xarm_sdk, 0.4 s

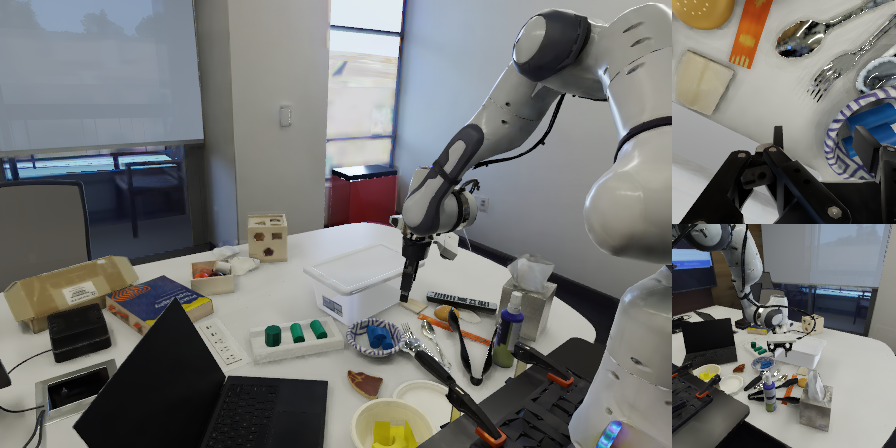R 564 -179 112, 5 5 -100, -57 82 1, 62. Camera -87 588 664, 73 -59 -34, -61 -79 3
arm.set_servo_cartesian([564.1, -179.0, 111.8, 179.3, 3.9, -145.3])
arm.set_gripper_position(604)

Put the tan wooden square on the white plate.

arm.set_servo_cartesian([588.5, -250.7, 99.2, 179.7, 9.5, -162.2])
arm.set_gripper_position(717)
